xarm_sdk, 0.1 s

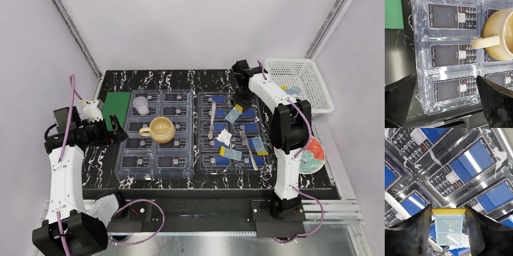R 448 -199 91, 32 -19 -93, -63 -78 -5, 43. L 242 316 180, 65 -27 -71, -4 -95 32, 84. Camera -122 9 856, 51 2 -86, 1 -100 -2
right.set_servo_cartesian([448.2, -199.2, 90.8, -176.9, -21.6, -40.1])
right.set_gripper_position(439)
left.set_servo_cartesian([242.2, 315.9, 180.1, 155.9, -38.9, 13.3])
left.set_gripper_position(850)

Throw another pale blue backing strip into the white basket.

right.set_servo_cartesian([438.9, -201.3, 126.9, -176.8, -21.5, -40.1])
right.set_gripper_position(395)
left.set_servo_cartesian([242.3, 316.0, 180.3, 155.9, -39.0, 13.3])
